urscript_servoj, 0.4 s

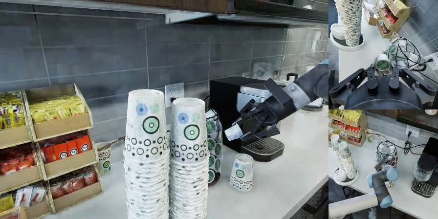R joints -220 -107 117 -106 -40 -119, 497 1 244, 54 54 -65, 84 -30 45, 44. Camera 147 505 503, 81 -50 -31, -53 -85 -3
servoj([-3.8455, -1.8640, 2.0433, -1.8451, -0.7054, -2.0781])
rq_move(122)

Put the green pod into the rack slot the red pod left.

servoj([-3.9462, -1.7758, 2.0131, -1.8865, -0.5560, -1.5158])
rq_move(166)
